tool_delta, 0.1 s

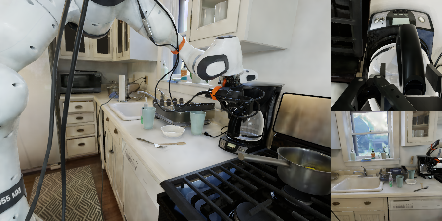R 319 185 721, 34 91 25, -60 0 80, 62. Camera 344, 1 22 98, 100 -4 0

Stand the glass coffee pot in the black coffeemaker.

R543504450499501499514
